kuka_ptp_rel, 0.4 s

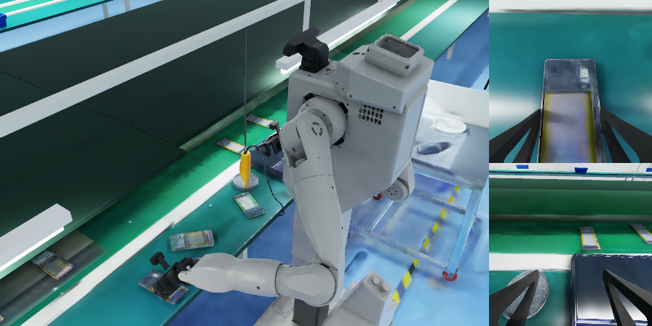R joints 32 -4 -3 126 -5 -27 0, 438 -258 163, 93 -3 -38, -3 -100 0, 89. L joints -43 31 26 -106 31 34 14, 331 544 27, 64 0 -77, 1 -100 1, 80. Camera -552 1298 1316, 48 -67 -56, -82 -58 0

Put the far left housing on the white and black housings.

R: GRIP(89.2)
L: PTP_REL {A1 6.01, A2 -4.75, A3 -1.87, A4 -8.12, A5 2.06, A6 16.27, A7 -11.68}
L: GRIP(38.8)
